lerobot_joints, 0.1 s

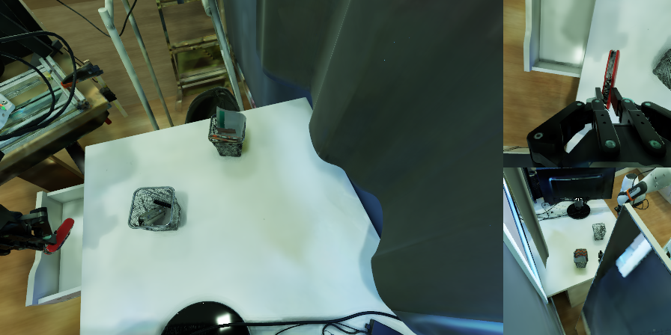R joints 67 18 -58 -143 35 152 -5, 478 34 162, 7 1 -100, 27 96 3, 18. Camera 801 272 628, -32 31 -89, 69 73 1
{"j1.pos": 66.6, "j2.pos": 18.1, "j3.pos": -58.5, "j4.pos": -142.9, "j5.pos": 35.2, "j6.pos": 152.3, "j7.pos": -4.9, "grip.pos": 20}

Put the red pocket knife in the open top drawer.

{"j1.pos": 50.5, "j2.pos": 25.6, "j3.pos": -50.3, "j4.pos": -140.7, "j5.pos": 42.7, "j6.pos": 145.1, "j7.pos": -11.8, "grip.pos": 0}
